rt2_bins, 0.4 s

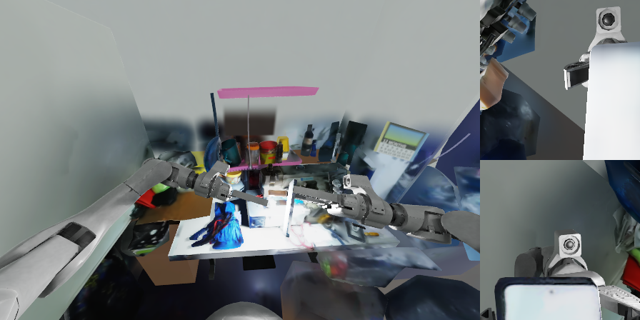R 381 -146 354, 27 96 5, 63 -14 -76, 90. L 403 -49 291, -19 -96 -22, -72 -1 70, 114. Base. Camera 47 26 659, 87 0 -49, 0 -100 0

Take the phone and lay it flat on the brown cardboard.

0 128 128 128 128 128 128 107 99 120 154 100 150 114 8 128 128 128
